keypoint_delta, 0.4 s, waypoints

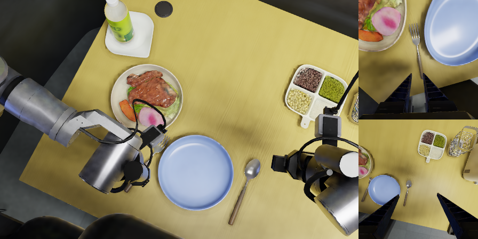R 273 775 75, 4 95 30, 99 0 -14, 102. L -119 935 74, 5 100 3, 71 -1 -70, 32. Camera 1008, 0 98 21, 100 0 0

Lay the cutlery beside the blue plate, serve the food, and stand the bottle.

R500500500496500500505500499 L511481589511496461536500528
